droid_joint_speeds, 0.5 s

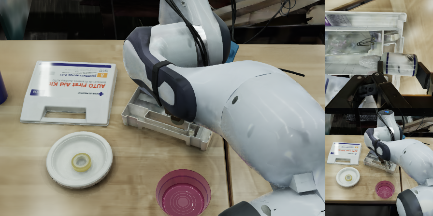R joints -4 4 -2 -108 0 112 -53, 577 -63 111, -1 0 -100, -72 69 1, 51. Camera -16 208 900, 60 -23 -77, -37 -93 -1

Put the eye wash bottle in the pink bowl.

[0.05, -0.62, 0.07, -0.61, 0.10, -0.10, 0.10, 0.87]
